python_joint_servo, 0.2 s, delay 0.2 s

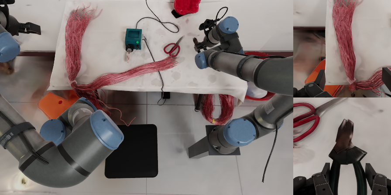R joints -68 -98 -127 -25 91 -3, 531 -329 89, 31 14 -94, 42 -91 0, 57. L joints -44 -53 -110 -85 70 40, 372 475 419, 48 1 -87, 2 -100 0, 87. Camera -165 -18 1038, 37 1 -93, 0 -100 -2
right.servo_j([-1.181, -1.717, -2.213, -0.434, 1.589, -0.050])
right.gripper.move(0.057)
left.servo_j([-0.774, -0.931, -1.926, -1.481, 1.225, 0.700])
left.gripper.move(0.087)

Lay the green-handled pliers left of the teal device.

right.servo_j([-0.949, -1.748, -2.100, -0.526, 1.485, 0.239])
right.gripper.move(0.018)
left.gripper.move(0.088)
